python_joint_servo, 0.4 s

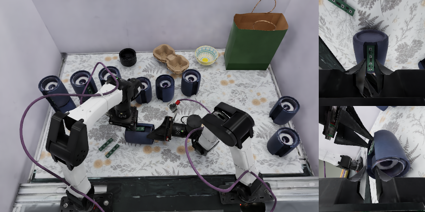R joints 39 119 31 87 -37 59, 241 47 83, 25 97 -3, 49 -15 -86, 17. L joints -31 106 86 -76 -4 -111, 273 116 102, -4 11 -99, 98 -18 -6, 21. Camera -178 11 952, 54 -1 -84, -6 -100 -3
right.servo_j([0.673, 2.083, 0.541, 1.521, -0.650, 1.034])
right.gripper.move(0.017)
left.servo_j([-0.546, 1.845, 1.505, -1.329, -0.078, -1.933])
left.gripper.move(0.021)

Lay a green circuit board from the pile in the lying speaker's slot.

right.servo_j([0.673, 2.086, 0.541, 1.546, -0.649, 1.037])
right.gripper.move(0.000)
left.servo_j([-0.544, 1.792, 1.506, -1.331, -0.074, -1.930])
